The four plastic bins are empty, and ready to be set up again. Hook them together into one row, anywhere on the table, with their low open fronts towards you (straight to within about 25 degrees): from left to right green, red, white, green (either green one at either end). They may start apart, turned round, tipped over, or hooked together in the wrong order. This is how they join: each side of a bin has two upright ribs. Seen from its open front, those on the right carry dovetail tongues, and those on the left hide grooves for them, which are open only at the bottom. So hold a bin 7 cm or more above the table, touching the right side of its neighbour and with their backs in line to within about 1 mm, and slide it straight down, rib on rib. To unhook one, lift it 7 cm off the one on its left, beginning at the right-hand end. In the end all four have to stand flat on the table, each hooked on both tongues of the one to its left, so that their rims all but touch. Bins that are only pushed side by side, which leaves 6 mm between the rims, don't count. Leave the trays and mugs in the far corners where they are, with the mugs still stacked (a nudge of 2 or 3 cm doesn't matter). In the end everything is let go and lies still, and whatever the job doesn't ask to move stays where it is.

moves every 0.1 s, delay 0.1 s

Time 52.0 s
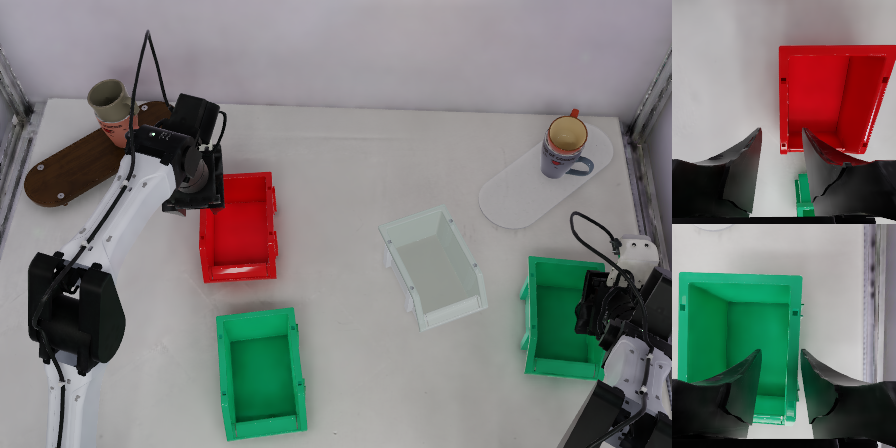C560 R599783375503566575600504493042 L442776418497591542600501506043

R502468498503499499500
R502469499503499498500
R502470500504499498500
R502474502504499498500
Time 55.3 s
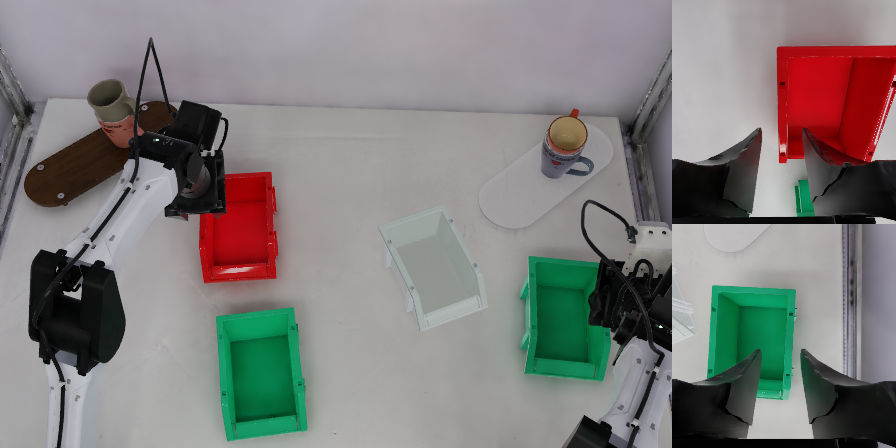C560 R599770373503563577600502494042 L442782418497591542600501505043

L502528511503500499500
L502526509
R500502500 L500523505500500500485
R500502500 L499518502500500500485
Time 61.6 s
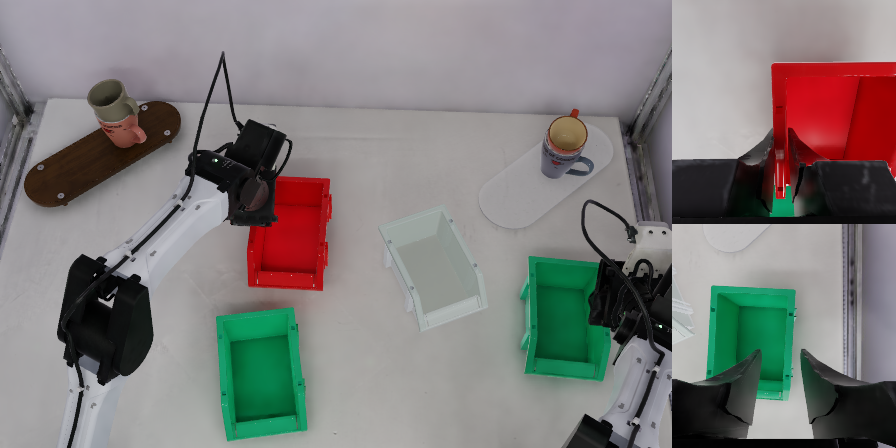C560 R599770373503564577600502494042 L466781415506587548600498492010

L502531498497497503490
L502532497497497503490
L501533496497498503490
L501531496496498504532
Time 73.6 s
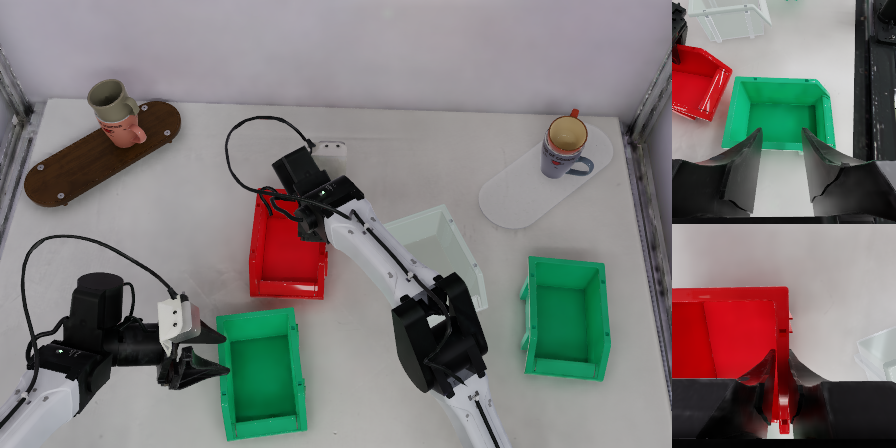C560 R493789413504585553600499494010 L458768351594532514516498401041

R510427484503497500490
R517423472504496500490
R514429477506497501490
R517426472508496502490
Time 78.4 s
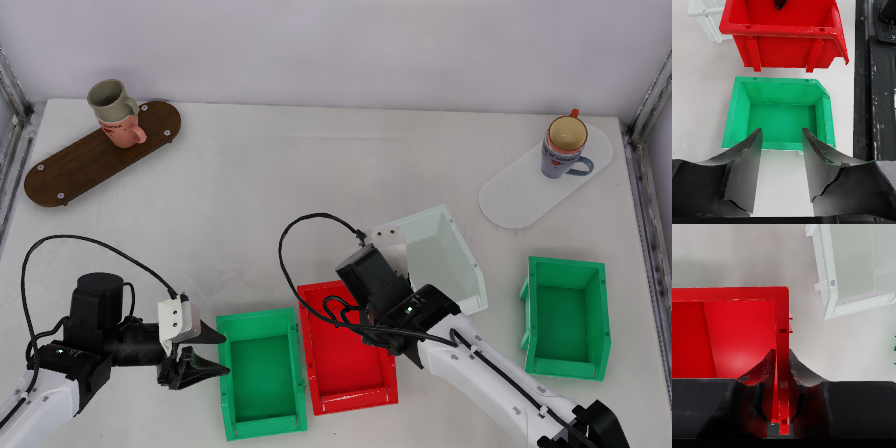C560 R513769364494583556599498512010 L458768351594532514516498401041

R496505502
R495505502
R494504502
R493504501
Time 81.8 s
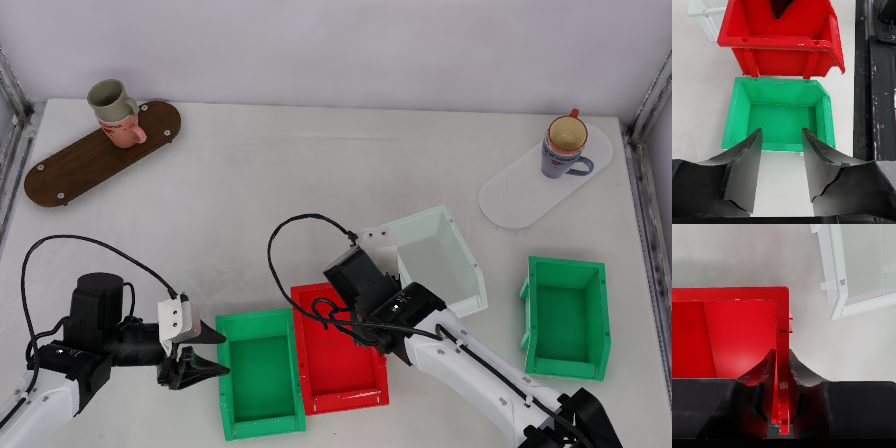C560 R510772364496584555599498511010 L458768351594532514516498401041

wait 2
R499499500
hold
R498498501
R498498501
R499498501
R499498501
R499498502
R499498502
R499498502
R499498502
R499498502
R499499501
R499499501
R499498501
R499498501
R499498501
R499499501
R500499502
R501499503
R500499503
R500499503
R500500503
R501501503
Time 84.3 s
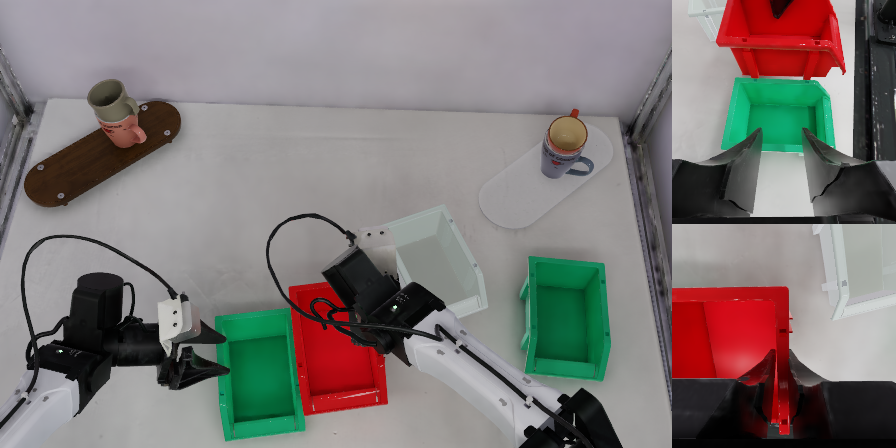C560 R510771364496583555599498511010 L458768351594532514516498401041

R501502502
R501502502
hold
hold
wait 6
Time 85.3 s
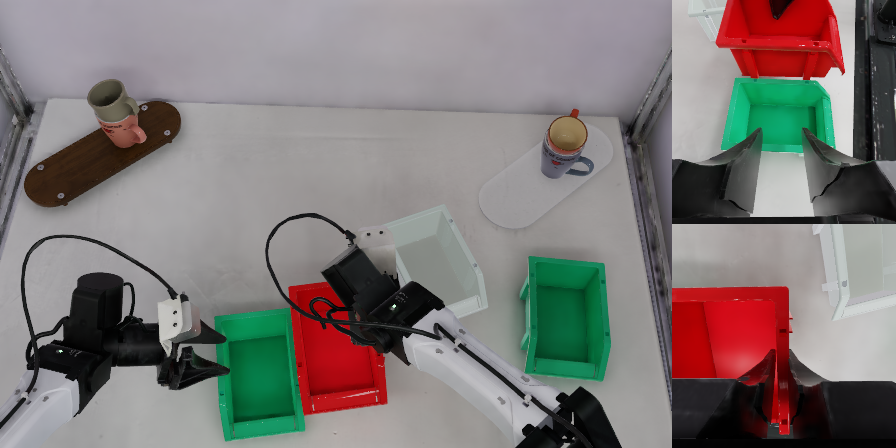C560 R510771364496583555599498511010 L458768351594532514516498401041

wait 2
R499501500
R499503500
R499504500499500499490
R499506500
R500508499
R500507499498500498490
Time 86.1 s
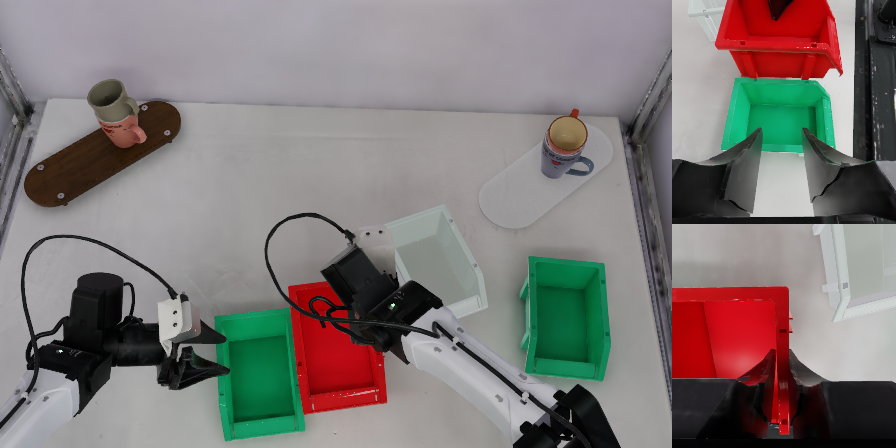C560 R509772365496584555599497511010 L458768351594532514516498401041

R501506498
R501505498
R502505497
R502505497
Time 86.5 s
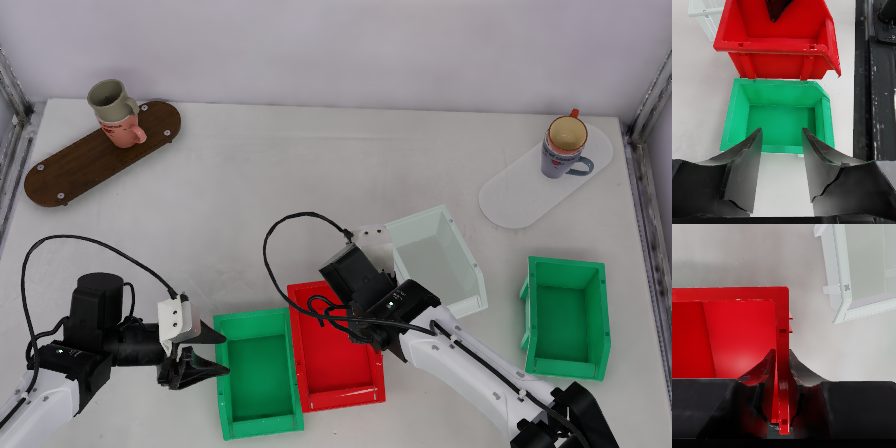C560 R509773365496584555599497511010 L458768351594532514516498401041

R502505496
R502505497
R502505496
R502505496
R502505496
R503505497
R503505497
R503504497
R503504497
R502500498499500499490
R502496500500499500490
R502495500
R503494499
R502491499
R502488498501499499490
R502488496
R502487495
R502488497
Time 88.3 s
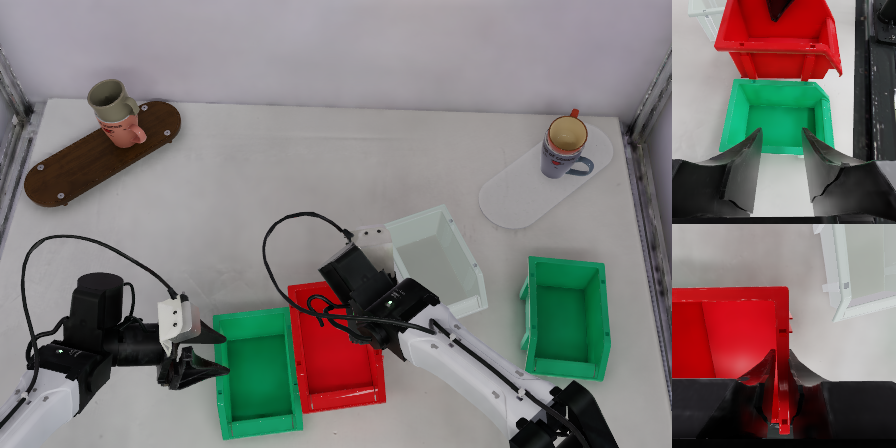C560 R509772365497584554599497511010 L458768351594532514516498401041

R502488497
R502488497
R502488498
R502488498
R502488497
R502489498
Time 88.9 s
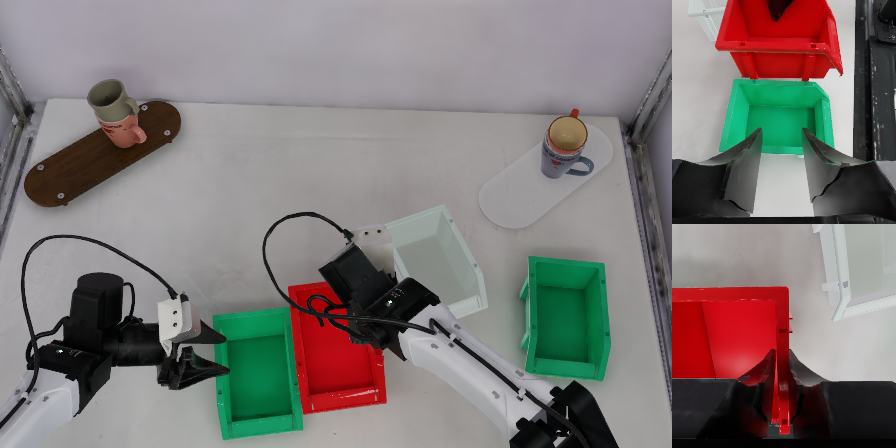C560 R510772364497584553599496511010 L458768351594532514516498401041

R500489499503500501490
R498490502503500502490
R496492505504500503490
R495493506504500503490
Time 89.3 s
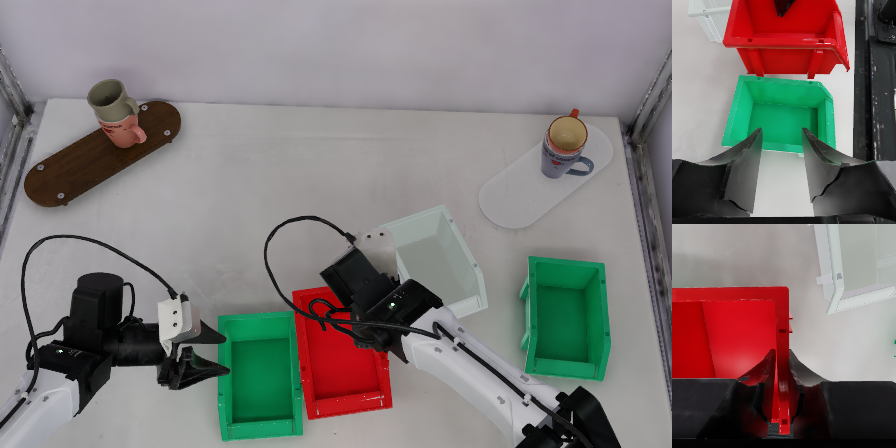C560 R511771362499585553599494511010 L458768351594532514516498401041

R494495506503500503490
R494496506503500503490
R494497506503500503490
R495498505502500502490
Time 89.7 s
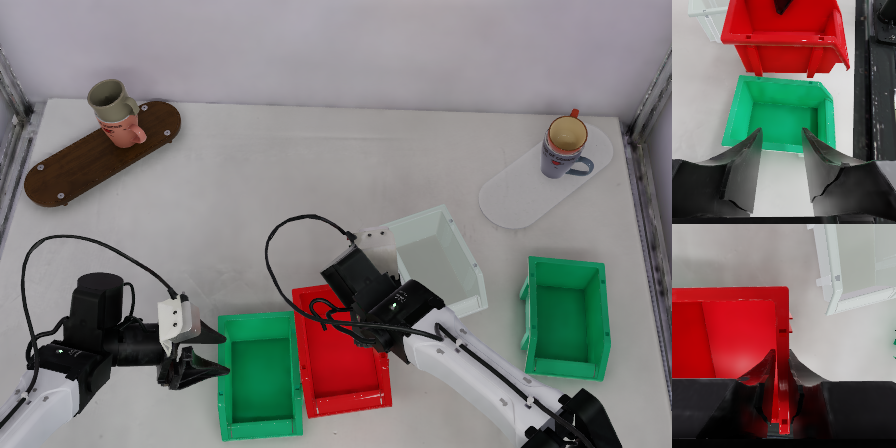C560 R511770363498584554599495511010 L458768351594532514516498401041

R497498503
R498499502
hold
hold
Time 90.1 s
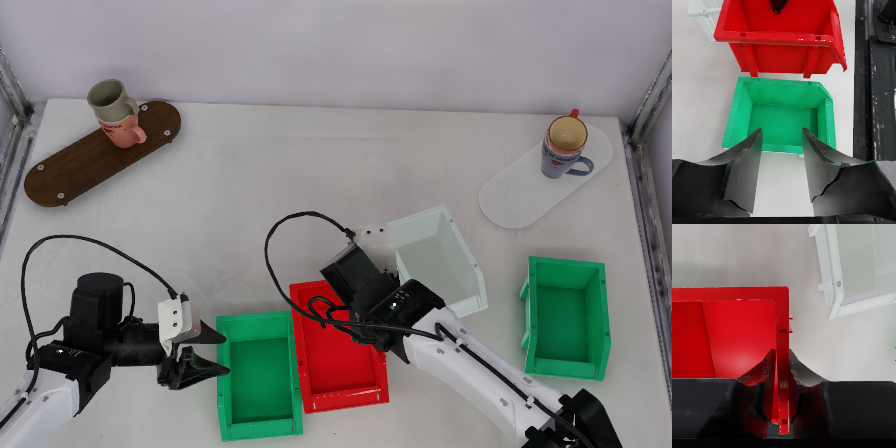C560 R510769364497583556599496511010 L458768351594532514516498401041

hold
R501502499
R501502499
R501502498
R501502499
R501502499
R501502499
R500499499
R500495500500500500490
R500493500
R502494499
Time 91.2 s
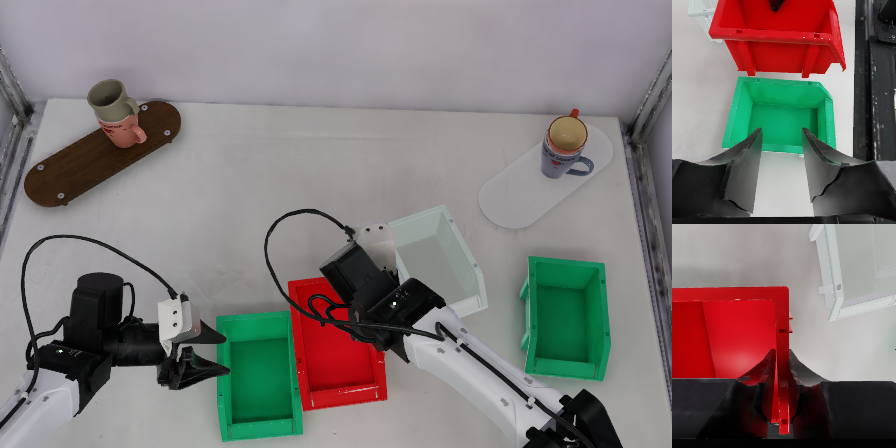C560 R509768365496582557599497511010 L458768351594532514516498401041

R505497494
R507499490498502499490
R508500487498502499490
R510501488498503499490
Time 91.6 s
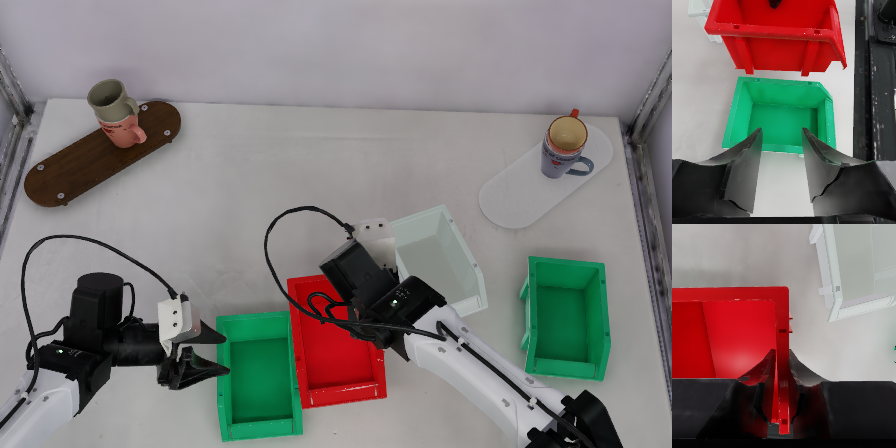C560 R509767365496582557599497511010 L458768351594532514516498401041

R512503489499504499490
R512505491498505499490
R512510491498504498490
R511513492498504498490
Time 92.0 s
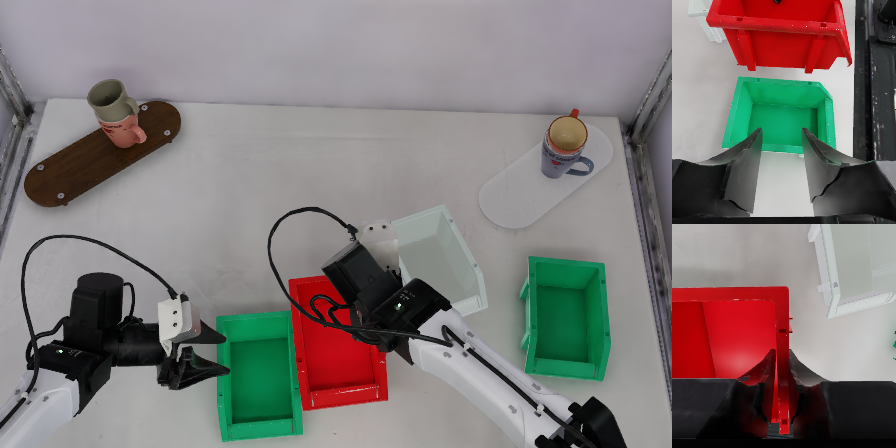C560 R510765363496582557599498510010 L458768351594532514516498401041

R510513493498503498490
R509510494498503498490
R507506496499503499490
R506506497
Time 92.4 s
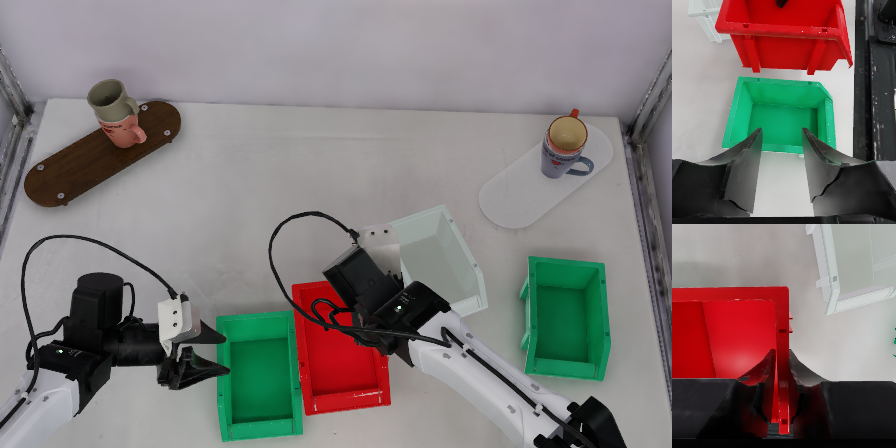C560 R511767362497583556599497510010 L458768351594532514516498401041

R506506497500503499490
R507505497
R506505497
R504502498
hold
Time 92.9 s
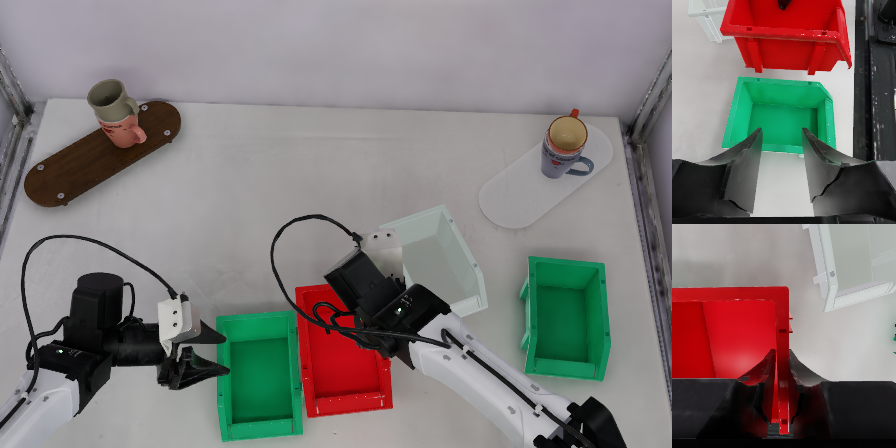C560 R512769361499583555600496508010 L458768351594532514516498401041

hold
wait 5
R497503500
R495505499
R493507498499499501490
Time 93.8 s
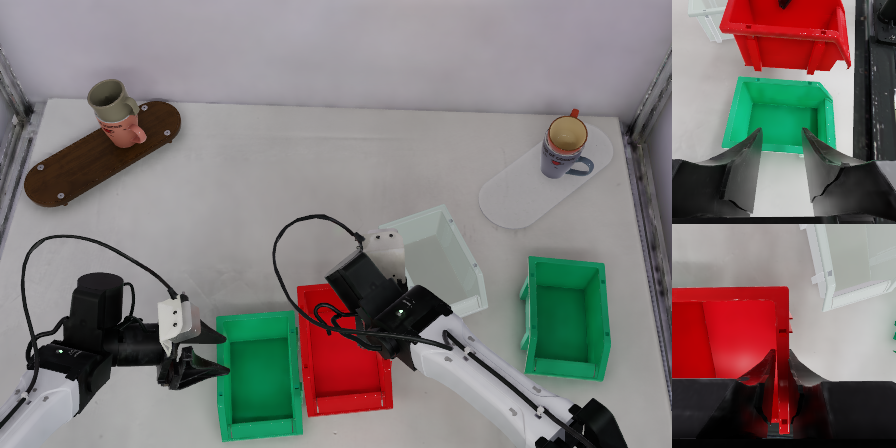C560 R513769362500583556600496507010 L458768351594532514516498401041

R494508498
R495508499
R496507499
R495506499
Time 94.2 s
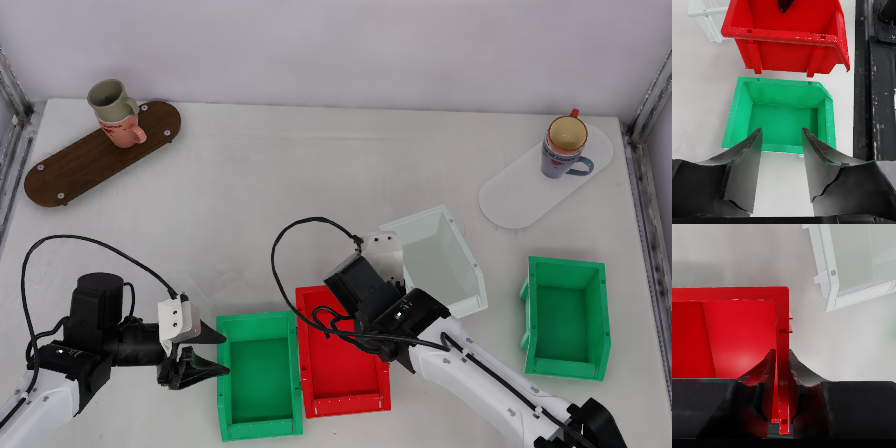C560 R512770361499583556600496507010 L458768351594532514516498401041

R494505499
R494505499
R493505498
R492505498
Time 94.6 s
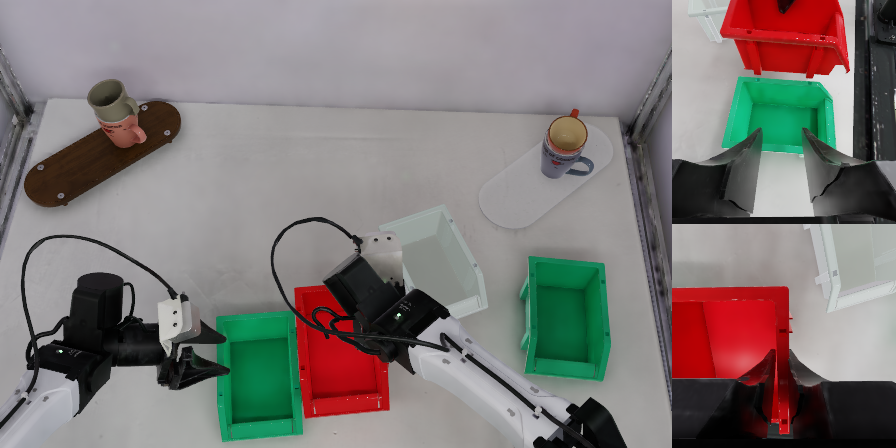C560 R511770361499582557600497507010 L458768351594532514516498401041

R493505499
R494505499
R496505500
R496505501
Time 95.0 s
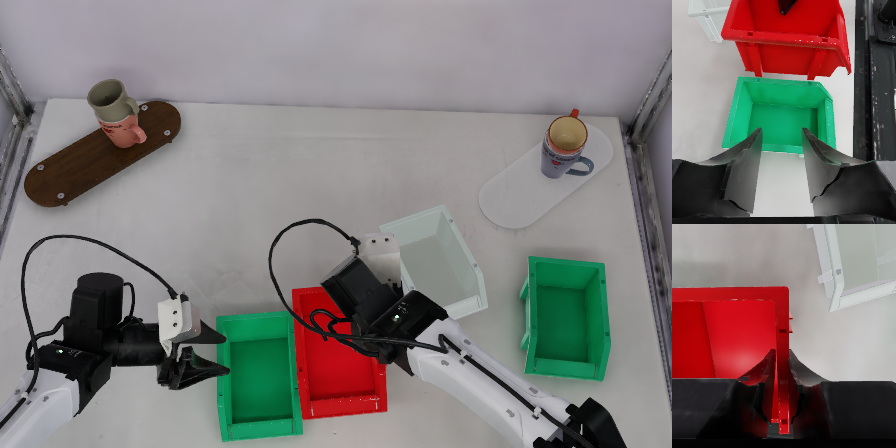C560 R511770361498582557600497507010 L458768351594532514516498401041

R496505500
R496505500
R496504501
R497502501
R497499501
R498497501
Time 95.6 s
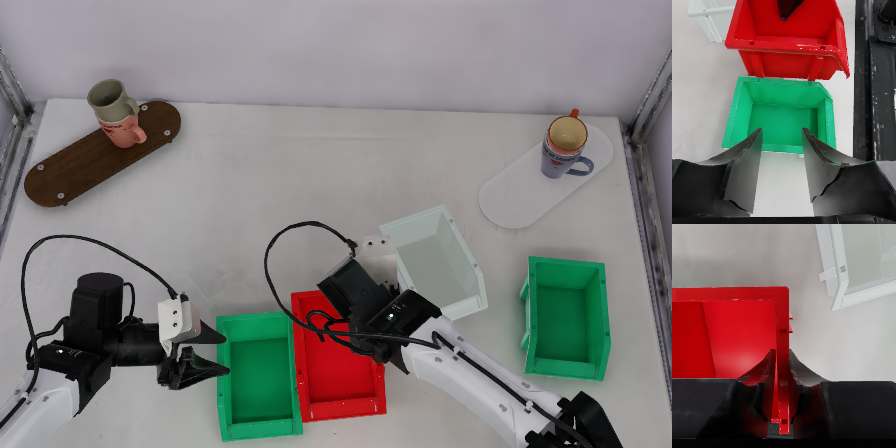C560 R510772361499584555600496507010 L458768351594532514516498401041

R498497501
R498497501
R498497501
R499498501
R499499500
hold
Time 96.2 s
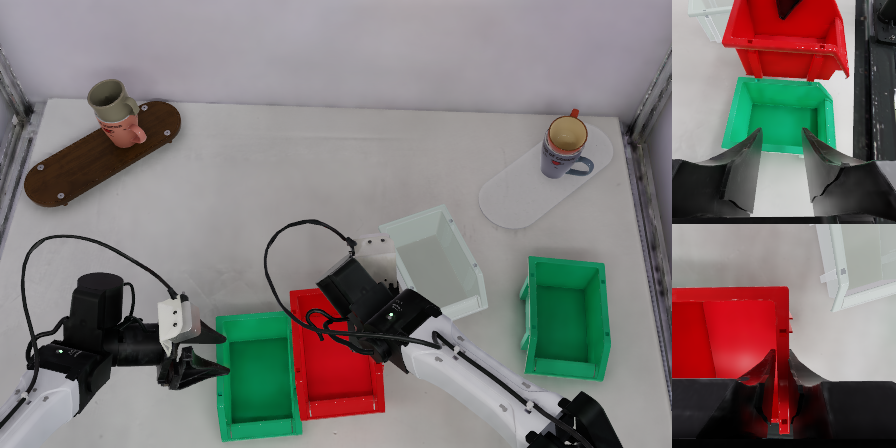C560 R510771361499583555600496507010 L458768351594532514516498401041

hold
R500501499
R500503499
R500504499499500500490
R500506500
R500507500498500499490
R500508500
R500508499
R500505499
R500503499
R500503499
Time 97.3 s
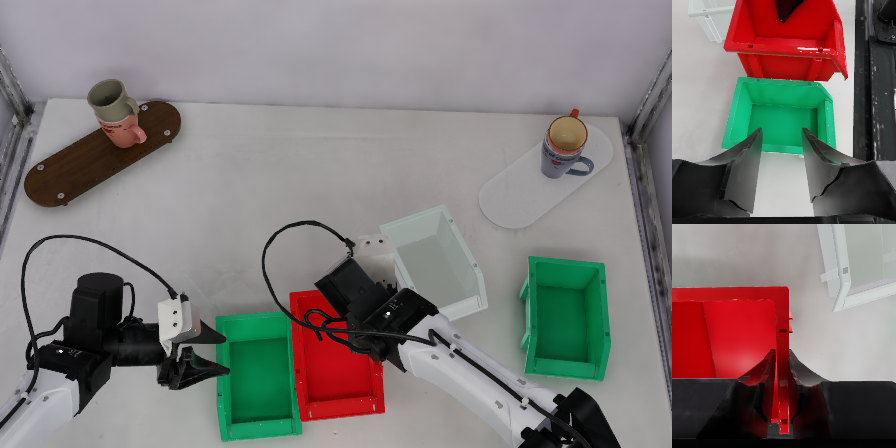C560 R509773361499584555600496508010 L458768351594532514516498401041

R500503499
R500503499
R500503499
R500503499
R500503499
R501503499
R501503499
R501503499
R502503499
R503500500
R504496501500500500490
R505493501
R506491501
R505489500501500501490
R505487500
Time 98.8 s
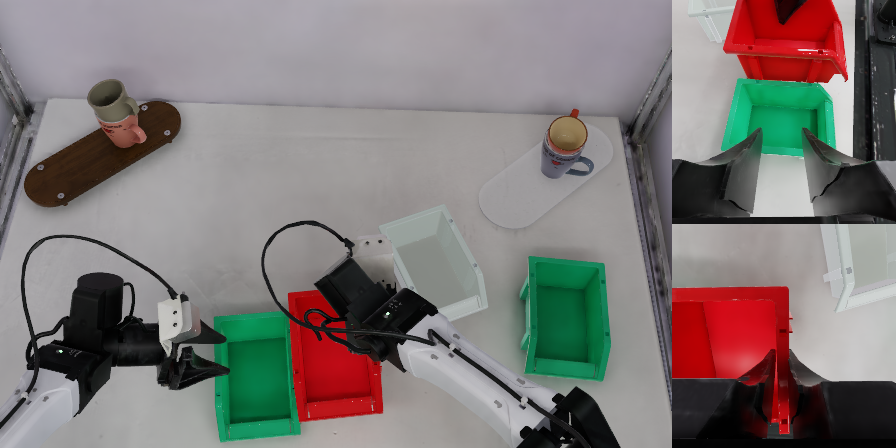C560 R509773361499584554600497508010 L458768351594532514516498401041

R505486501
R505486502
R505486502
R504486502
R504486502
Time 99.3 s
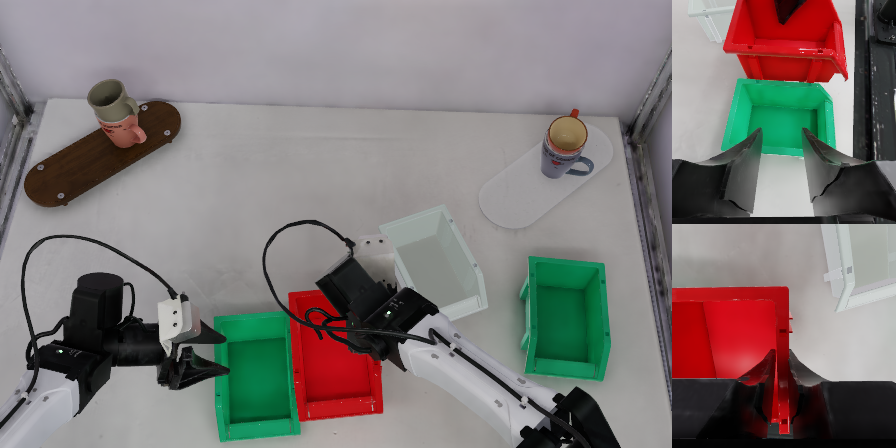C560 R509773361498584554600497508010 L458768351594532514516498401041

R504486502
R504486502
R503488501
R502492501
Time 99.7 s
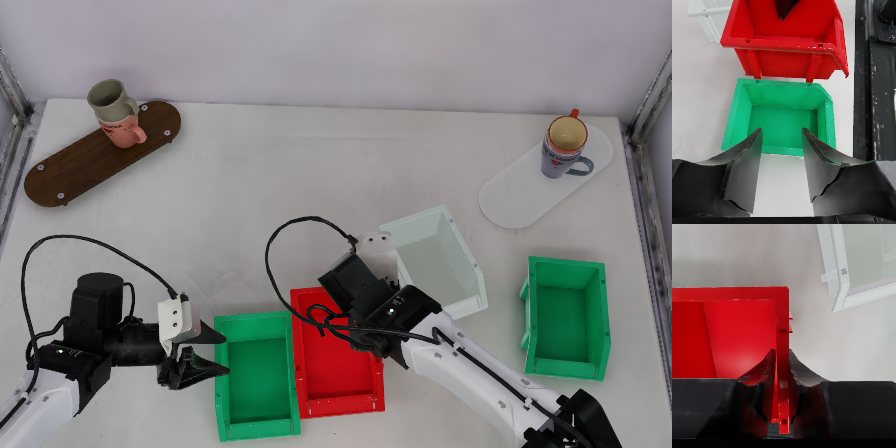C560 R510771362498584554600498507010 L458768351594532514516498401041

R501498500
hold
R500502500
R499502501
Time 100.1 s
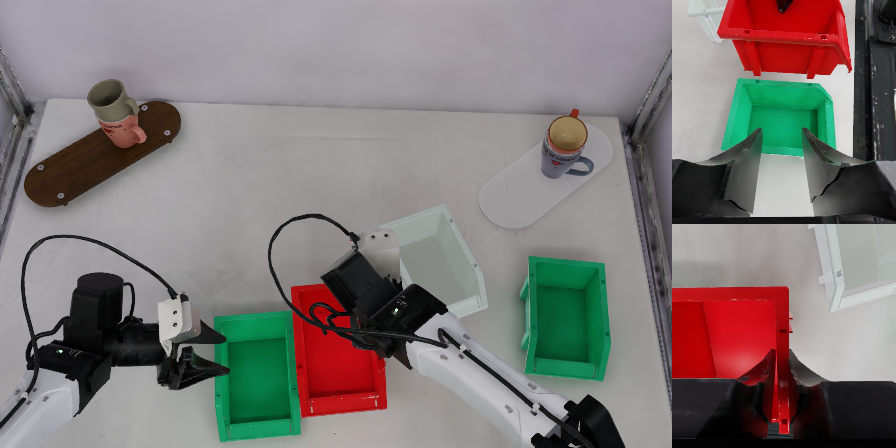C560 R510769362498583555600498508010 L458768351594532514516498401041

R499502501
R499502501
R499502501
R499502501
R499502501
R499502501
R499504501
R498506501
R498506501
R498506501
R498505500
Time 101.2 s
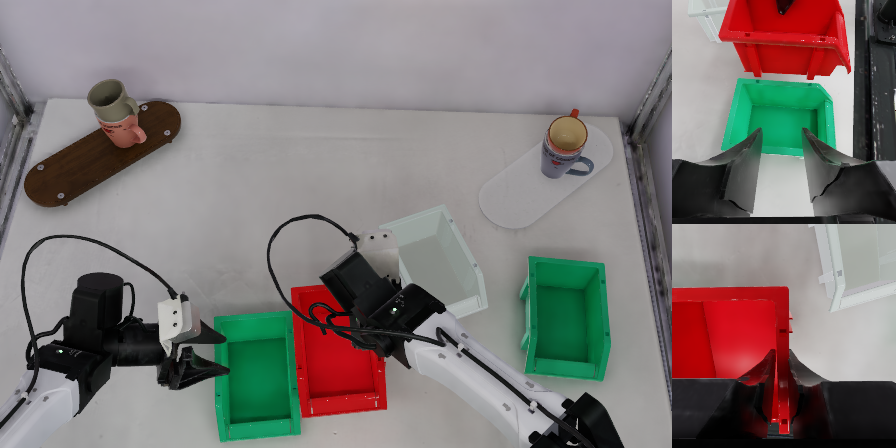C560 R510770362498584555600497508010 L458768351594532514516498401041

R497505500
R497505500
R497505500
R497505500
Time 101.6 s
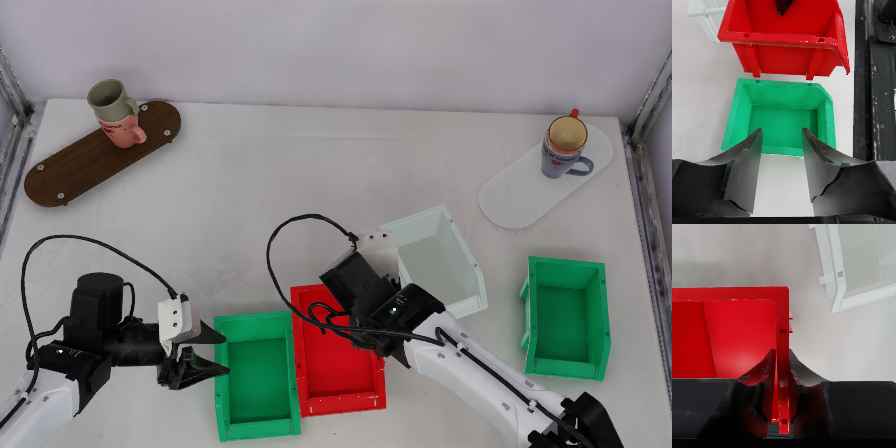C560 R510770362498584555600497508010 L458768351594532514516498401041

R496504500
R496503500
R496503500
R496502500
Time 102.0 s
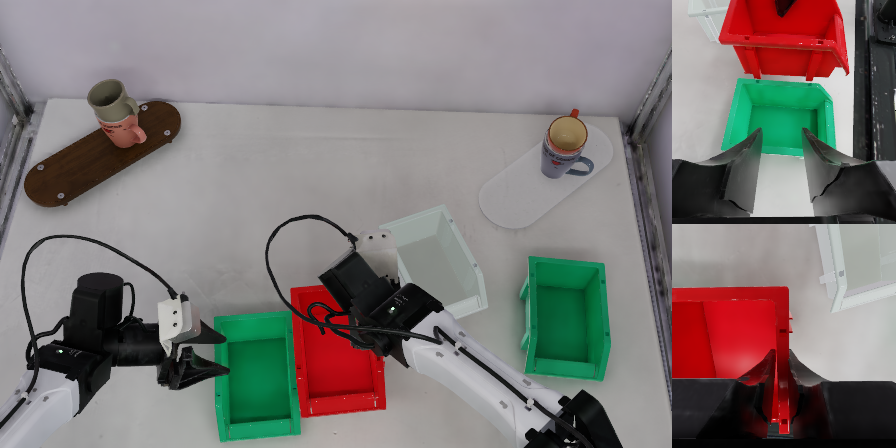C560 R510770362498584554600497508010 L458768351594532514516498401041

R496502500
R496502500
R497502500
hold
hold
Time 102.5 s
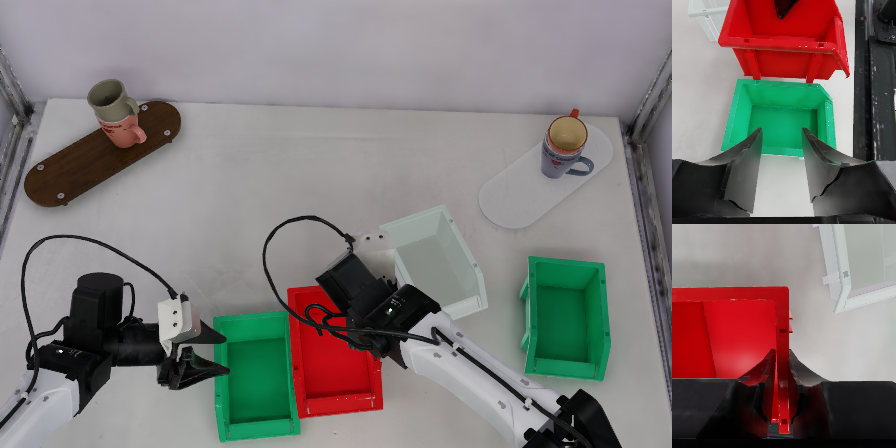C560 R509770362498584555600498508010 L458768351594532514516498401041

hold
R501502499
R501502499
R501502498
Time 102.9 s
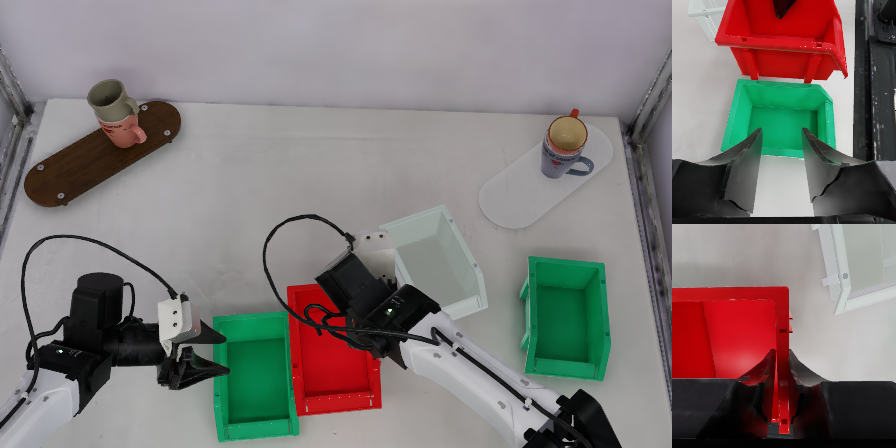C560 R509770362498583556600498507010 L458768351594532514516498401041

R502502498
R502502498
R502502499
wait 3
R500501499
R500501498
R500501498
R499501498
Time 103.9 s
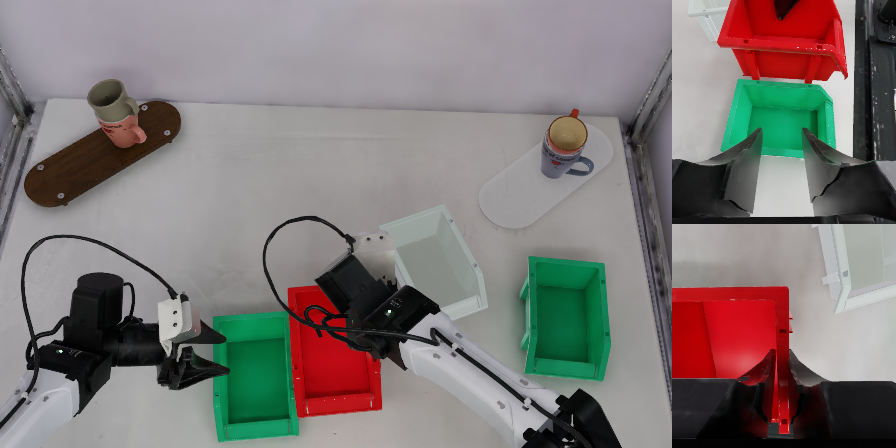C560 R509771362498583555600498507010 L458768351594532514516498401041

R499500498
hold
hold
hold
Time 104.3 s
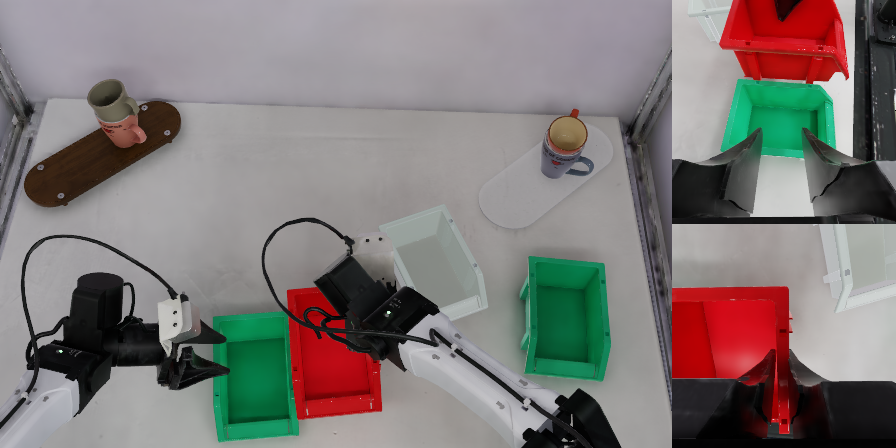C560 R509771361498584555600497507010 L458768351594532514516498401041

hold
R500501500
R500503500500500499490
R500504500
R500505501499500499490
R500506501
R500506501498500498490
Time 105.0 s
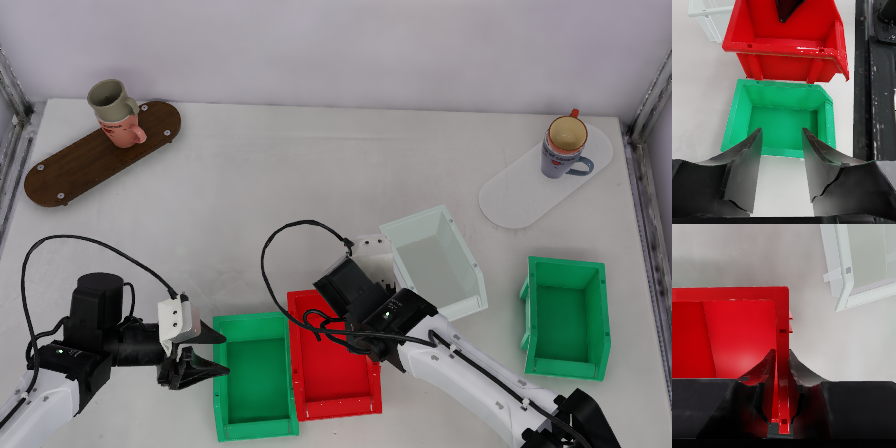C560 R509772361499584555600497507010 L458768351594532514516498401041

R500505501
R500504501
hold
hold
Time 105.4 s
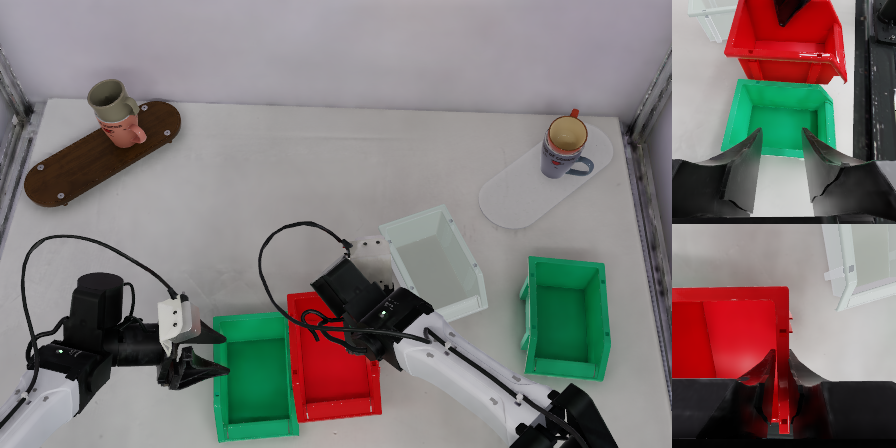C560 R509774361500585553600496507010 L458768351594532514516498401041

hold
R501504501501500501490
R502508502501501502490
R502516501501501503490
R502522501502501504490
R501524500502500505490
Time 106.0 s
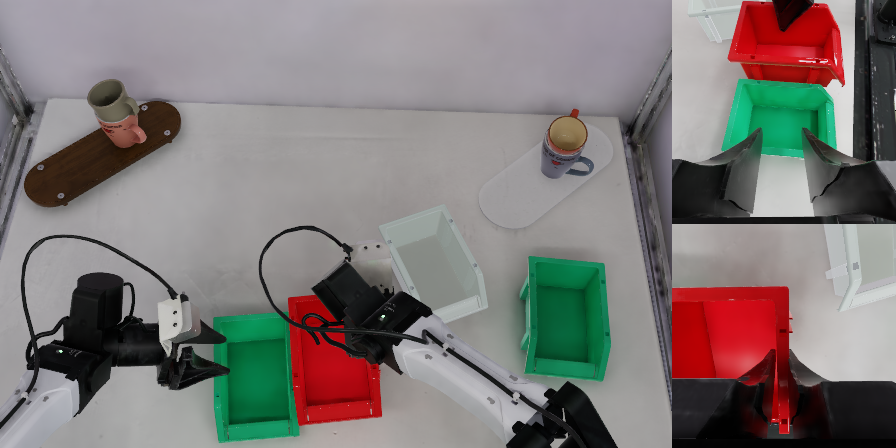C560 R509777361500585553600496507010 L458768351594532514516498401041

R500522502502500505490
R498514503503500505490
R496510505503500505490
R496509505502500505490
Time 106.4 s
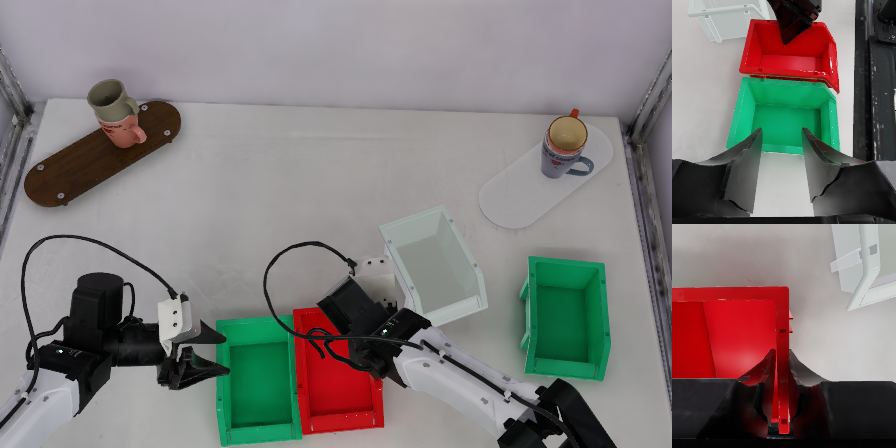C560 R510785360500584554600496507010 L458768351594532514516498401041

R496509505502500504490
R497508504501500504490
R497509504500500503490
R498510503
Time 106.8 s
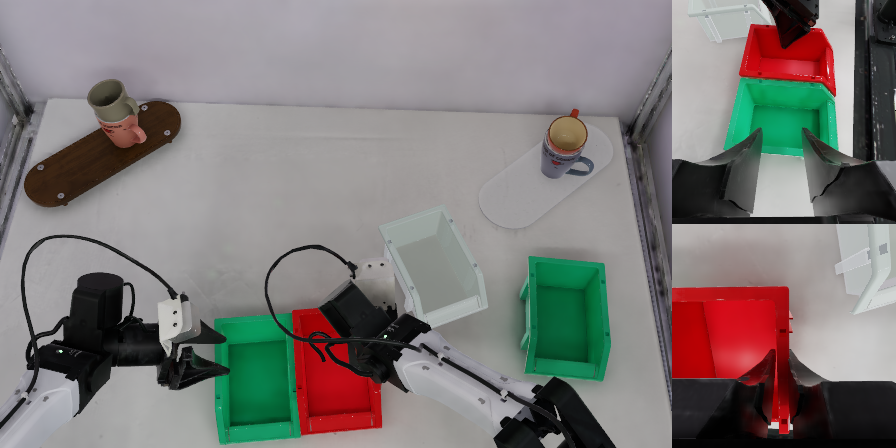C560 R510787360498583555600498507010 L458768351594532514516498401041

R498510503
R500509501
R501509500
R502509499499500501532
